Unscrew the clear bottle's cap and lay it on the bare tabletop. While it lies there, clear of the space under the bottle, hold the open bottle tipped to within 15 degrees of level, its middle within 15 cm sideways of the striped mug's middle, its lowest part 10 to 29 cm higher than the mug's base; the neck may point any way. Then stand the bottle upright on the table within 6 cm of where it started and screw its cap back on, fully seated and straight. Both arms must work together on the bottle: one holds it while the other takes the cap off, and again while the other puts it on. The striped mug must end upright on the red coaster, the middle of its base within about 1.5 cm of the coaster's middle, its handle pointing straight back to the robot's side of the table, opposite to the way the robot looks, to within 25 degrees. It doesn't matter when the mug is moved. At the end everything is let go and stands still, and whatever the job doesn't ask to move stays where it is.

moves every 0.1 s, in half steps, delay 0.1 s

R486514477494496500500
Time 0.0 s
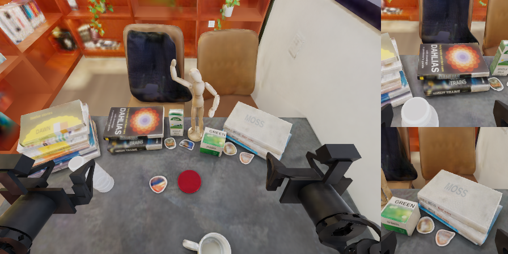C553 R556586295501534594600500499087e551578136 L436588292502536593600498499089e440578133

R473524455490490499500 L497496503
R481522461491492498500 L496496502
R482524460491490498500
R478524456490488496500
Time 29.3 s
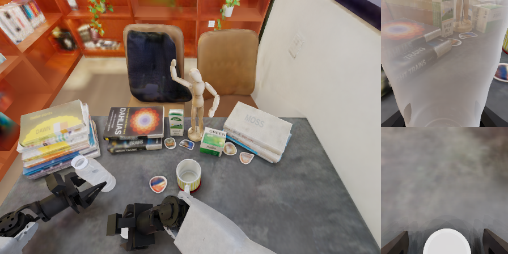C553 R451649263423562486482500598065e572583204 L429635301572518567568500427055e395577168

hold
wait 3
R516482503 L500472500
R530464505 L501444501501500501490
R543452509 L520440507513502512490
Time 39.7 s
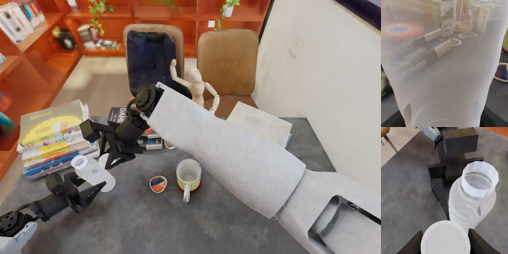C553 R442604300435562456445501583040e554564247 L429635301572518567568500427056e395577168

R465432539501486501490
R481464518501492501490
R495490506
R501504499
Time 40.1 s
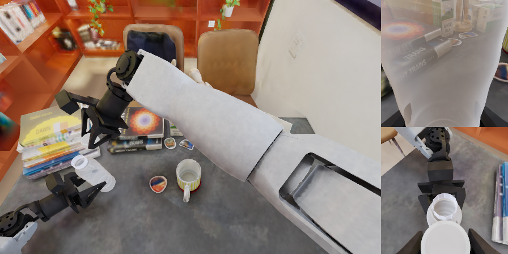C553 R436592306438562451438500578040e546556255 L429635301572518567568500427056e395577168

R506508500
R506508500
R504506498
R503504500
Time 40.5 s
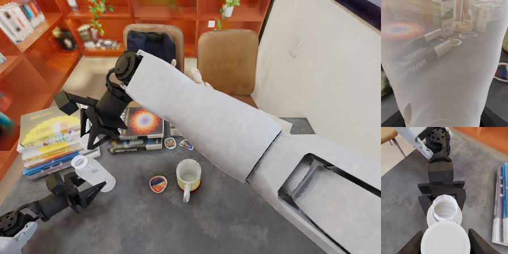C553 R436593306438561451438500578040e546556255 L429635301572518567568500427056e395577168

hold
hold
hold
R493508496491500510490
R485516492481500521490
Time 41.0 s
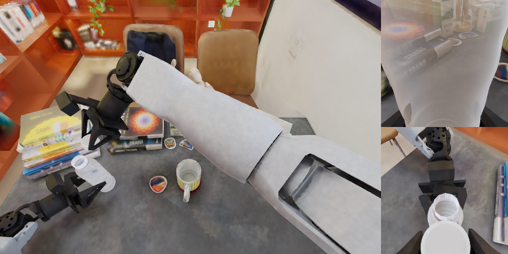C553 R436593306438560451438500578040e545557254 L429635301572518567568500427056e395577168

R476532481477500525490
R464534468476498527490
R460530464484498518490e470510486
R463524469492500509490e483502495
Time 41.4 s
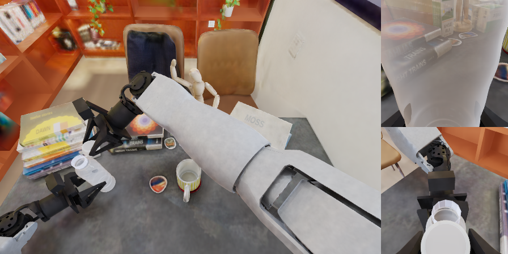C553 R433599303429542443438501578040e540560251 L429635301572518567568500427056e395577168

R479506487
R487502499
R484504494
R487502494
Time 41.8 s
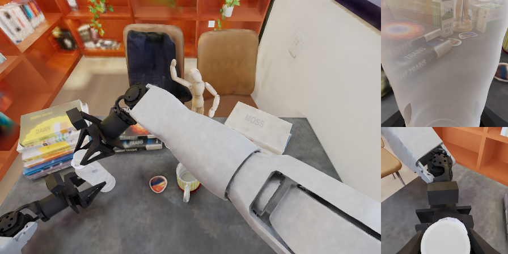C553 R429601300428539442438501578040e538560250 L429635301572518567568500427056e395577168

R487504491504498496490e505492510
R485504489507498493490e508490512
R493504493507498490490
R500502500512500484490
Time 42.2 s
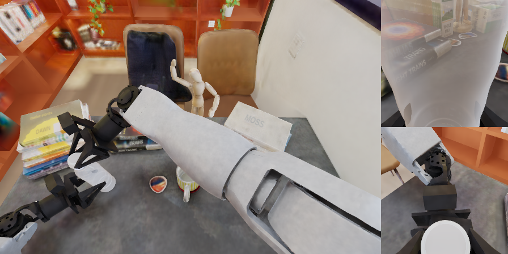C553 R426602298429542443437500578040e538559252 L429635301572517567568500427056e395577167

R499506499519500476490
R501506499520498475490
R501508501517500478490
R502506504509500490490
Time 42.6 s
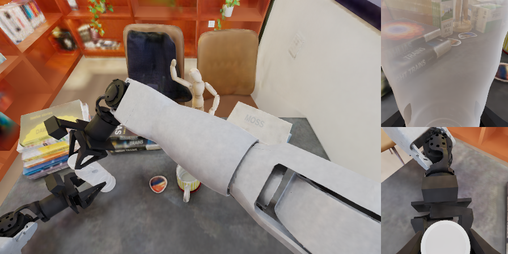C553 R426603297437558449437501578040e541557254 L429635301572518567568500426056e395577167

R504506504
R503504503
hold
hold
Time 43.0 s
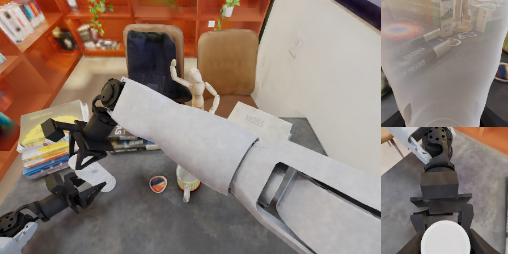C553 R426604297438561450438500578040e541557254 L429635301572518567568500426056e395577167

hold
R501502501501510499490 L499500501501490499490
R500502503501518499490 L497500503500482500490
R504506501500530500490 L501504499499470499490
R501510496497538500490 L503504494499464499490
R504512493497540500490 L502504491500460497490
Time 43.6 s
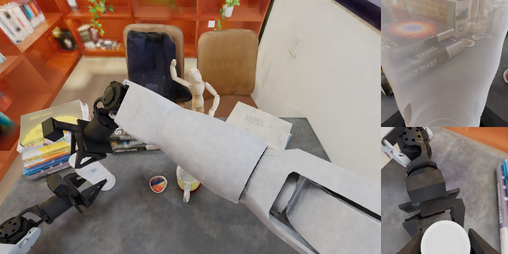C553 R425604299432562461450500587040e546560251 L428635302561518577578501438056e399578163

R505512491497538500490 L504504490500460497490
R504506496499540501490 L502504491499460499490
R504504498500540500490 L501504493499460499490
R504504498500540500490 L501504493500460497490
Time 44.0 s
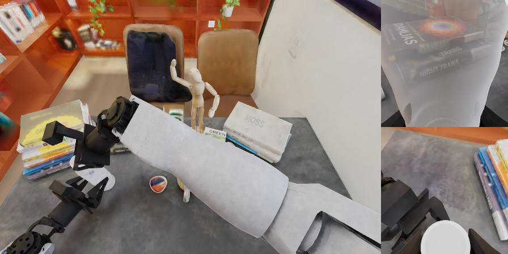C553 R425606299423562481477500597040e552568242 L428635302537518591593501463056e410580154

R503502497500540500490 L503504494500460497490
R501502499499542501490 L503502494500460497490
R503500500499542501490 L501502493500460497490
R500500497499536501490 L500502494500464497490
